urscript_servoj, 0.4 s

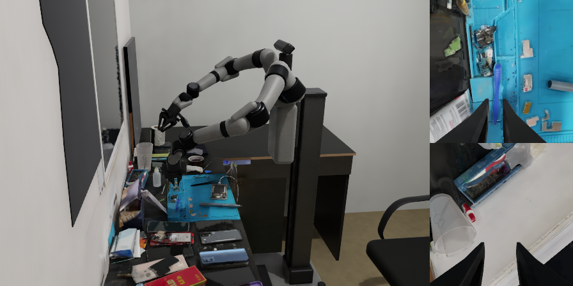R joints -62 51 -68 -102 -40 -1 -38, 552 -111 254, 59 24 -77, 39 75 54, 31. L joints -49 44 -56 -77 0 11 -67, 492 206 110, -6 -31 -95, -100 5 5, 13. Camera 499 1796 872, -10 -93 -34, -99 11 0
servoj([-1.0792, 0.8851, -1.1803, -1.7749, -0.7054, -0.0108, -0.6573]) # right
rq_move(168) # right
servoj([-0.8472, 0.7760, -0.9778, -1.3477, 0.0036, 0.1834, -1.1695]) # left
rq_move(217) # left

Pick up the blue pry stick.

rq_move(165) # right
servoj([-0.8406, 0.6701, -1.1286, -1.3094, -0.2601, 0.3745, -1.0654]) # left
rq_move(194) # left
